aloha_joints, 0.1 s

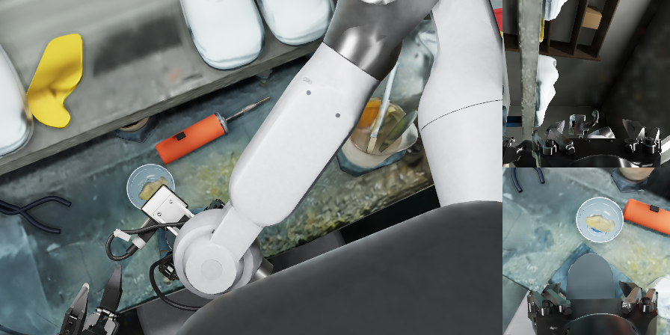R joints -155 -79 88 126 145 7 67, 229 51 55, 19 12 -97, 49 -87 -1, 87. L joints 134 -50 -35 -122 -102 19 63, 194 152 280, 72 -61 33, -18 29 94, 87. Camera 118 -4 1024, 18 -7 -98, -36 -93 0
[2.334, -0.874, -0.609, -2.127, -1.777, 0.335, 1.103, 0.99, -2.701, -1.381, 1.540, 2.195, 2.528, 0.119, 1.169, 0.99]

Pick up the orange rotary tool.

[2.334, -0.874, -0.609, -2.127, -1.777, 0.335, 1.103, 1.00, -2.692, -1.375, 1.547, 2.205, 2.542, 0.115, 1.170, 1.00]
